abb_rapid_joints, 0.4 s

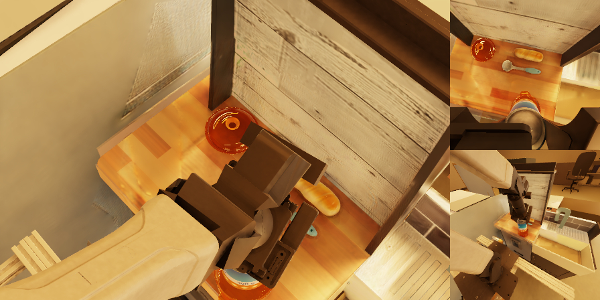R joints 5 81 46 -29 -3 -7, 283 31 114, 44 9 -89, 22 -98 1, 61. Camera 107 -119 806, 33 35 -88, 73 -69 0
MoveAbsJ [5.4,81.3,46.4,-28.6,-3.0,-6.5], vmax, fine, tool0;
g_MoveTo 61.3;

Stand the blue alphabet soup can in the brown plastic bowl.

MoveAbsJ [4.8,81.3,44.4,-26.4,-3.4,-7.1], vmax, fine, tool0;
g_MoveTo 49.1;
